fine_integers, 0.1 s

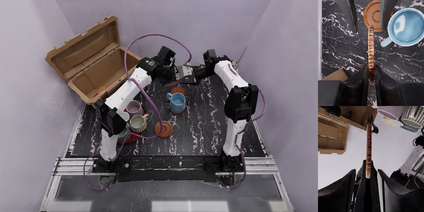R 418 -83 226, 2 86 -52, -90 -21 -38, 35. L 395 -19 242, 40 -49 -77, -91 -18 -37, 7. Camera -125 23 852, 51 2 -86, 0 -100 -3
41790,-8310,22565,-18383,11768,6364,3512,39482,-1853,24220,21075,-19527,10226,677

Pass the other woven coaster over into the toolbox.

40080,-13925,22998,-20108,11908,4856,4176,38954,-1000,24907,21227,-19489,10071,0
